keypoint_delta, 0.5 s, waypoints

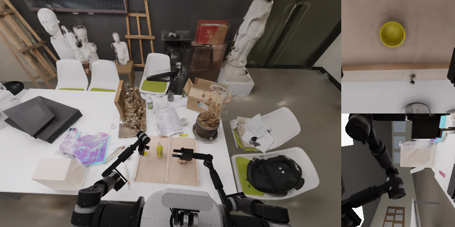R 59 1158 533, -99 -7 9, -7 100 1, 80. L -210 1321 630, 0 100 0, -9 0 -100, 80. Camera 1410, 2 78 63, 100 -3 0

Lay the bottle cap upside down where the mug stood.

R500500500500496500500505500 L484458502500500497501499506
